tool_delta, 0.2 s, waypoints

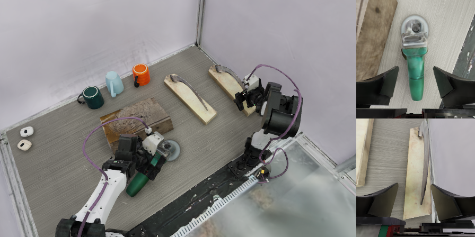R 316 896 719, -42 39 82, 82 -21 53, 88. L -110 868 364, 44 73 52, 77 -1 -64, 88. Camera 969, 0 84 55, 100 0 0

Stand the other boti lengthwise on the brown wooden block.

R496502499498497501501 L500500500500500500499
